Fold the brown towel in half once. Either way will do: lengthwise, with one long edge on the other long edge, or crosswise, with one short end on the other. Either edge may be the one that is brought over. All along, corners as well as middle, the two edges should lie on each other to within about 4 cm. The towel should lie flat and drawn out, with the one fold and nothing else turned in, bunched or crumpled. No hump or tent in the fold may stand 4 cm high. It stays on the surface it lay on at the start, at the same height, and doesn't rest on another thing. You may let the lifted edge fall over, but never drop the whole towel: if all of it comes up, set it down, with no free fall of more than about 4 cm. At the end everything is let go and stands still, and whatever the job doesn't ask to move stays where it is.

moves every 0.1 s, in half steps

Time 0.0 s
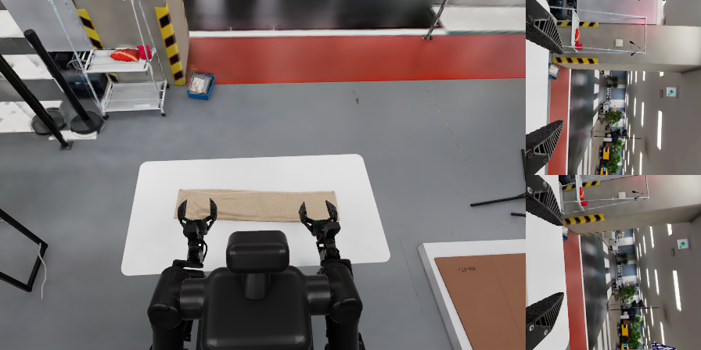C557 R557795415487500599599511512096e564783264 L436787412495493600600496505095e431785261

R519514507494502498460
R537528515488502497460
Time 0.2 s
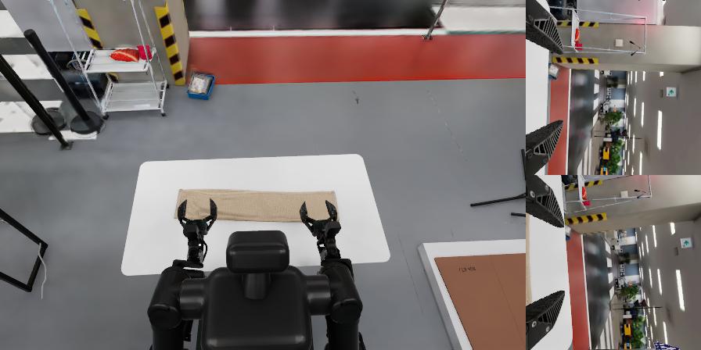C557 R559797415488504599599511512084e566783265 L436787412495493600600496505095e431785261

R570546527479504494460e576494528
R589562533471504492470e595490541
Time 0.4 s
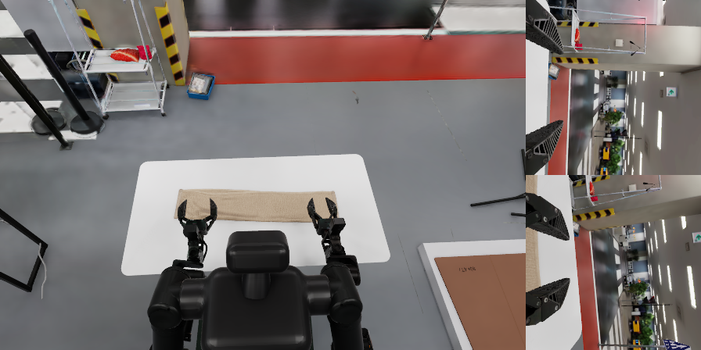C557 R566803418489513599599511509057e572783268 L436787412495493600600496505095e431785261

R593572537467504488485
R591570537465506491493
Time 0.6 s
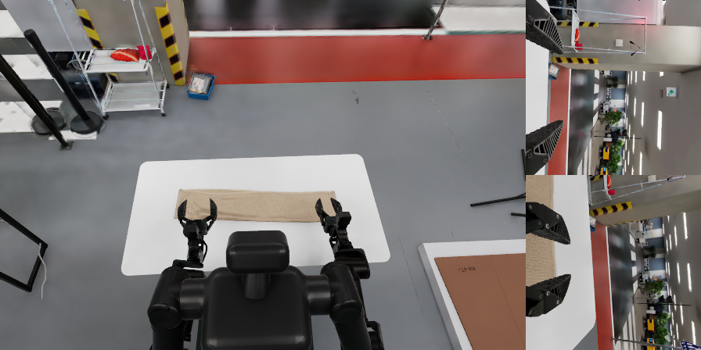C557 R575812421491526596599509507048e579782273 L436787412495493600600496505095e431785261

R583570534463508491500
R577568532463508491500
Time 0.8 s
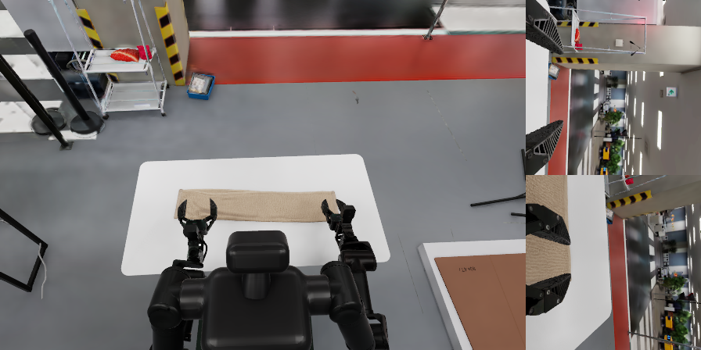C557 R581818423494536593600507504047e583782277 L436787412495493600600496505095e431785261

R560566527463506491500e542494575
R554564524463506491500e536494579
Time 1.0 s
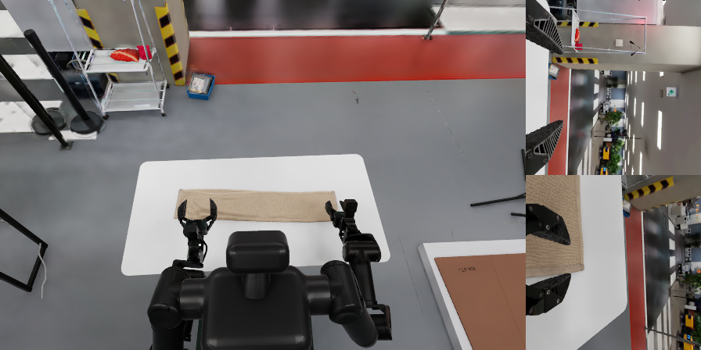C557 R589828425499552585600503500047e587782286 L436787412495493600600496505095e431785261

R534554519471504492500
R519548517480504496500
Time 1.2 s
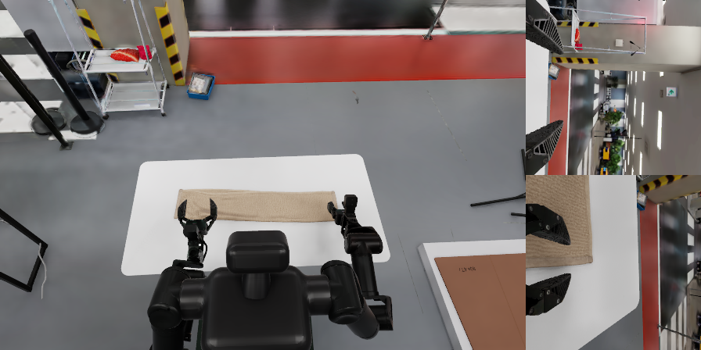C557 R592833427501560580600501498047e589782292 L436787412495493600600496505095e431785261

R507540510490502497500
R504532506
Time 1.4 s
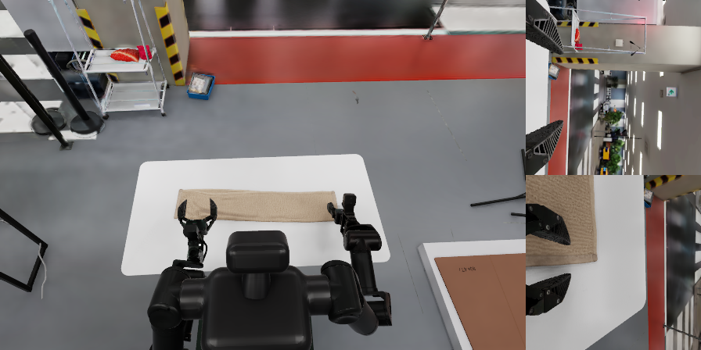C557 R592837428502562578600500497047e589782295 L436787412495493600600496505095e431785261

R502518502
R500508500
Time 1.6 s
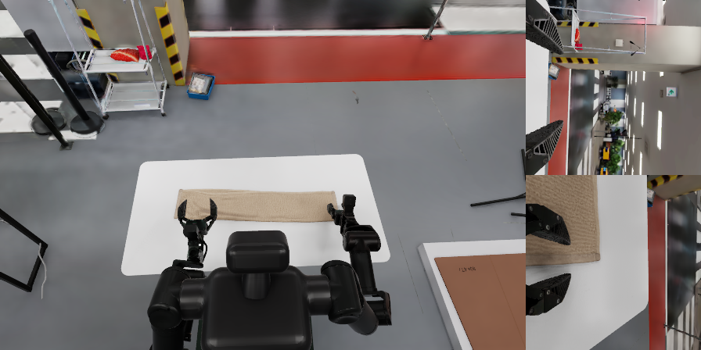C557 R593839428502562578600500497047e589782295 L436787412495493600600496505095e431785261

hold
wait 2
R496504502
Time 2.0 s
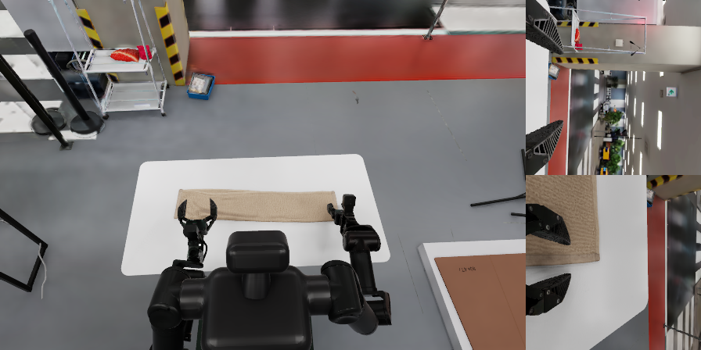C557 R593839428502562578600500497047e589782295 L436787412495493600600496505095e431785261

R494510504
R494510504
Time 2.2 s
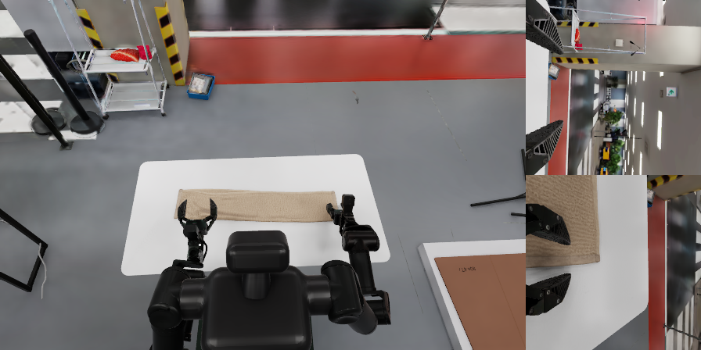C557 R592840428502562578600500497047e588782296 L436787412495493600600496505095e431785261

R496512502
R498512502
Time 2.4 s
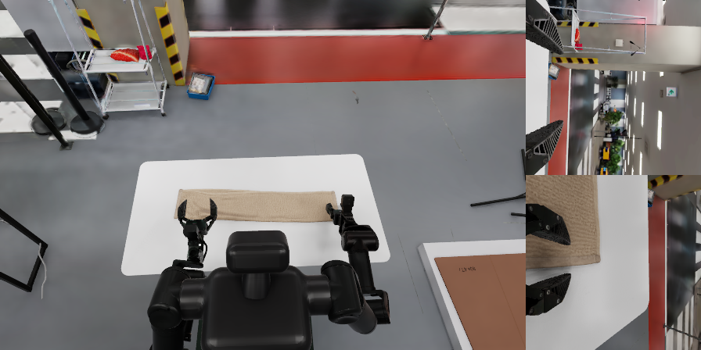C557 R592841429502562578600500497047e588782296 L436787412495493600600496505095e431785261

R498514500
R498512502
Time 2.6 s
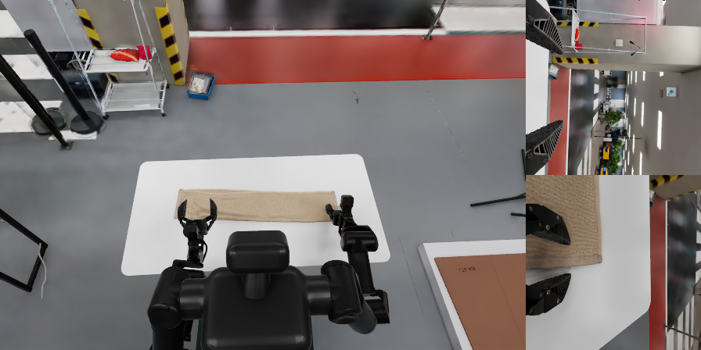C557 R592842429502562578600500497047e588783296 L436787412495493600600496505095e431785261

R498514500
R500512500
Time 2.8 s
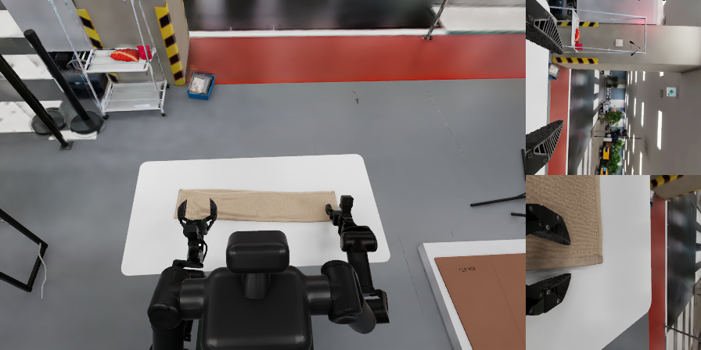C557 R591843429502562579600500497047e587783296 L436787412495493600600496505095e431785261

R500514498
R500520498
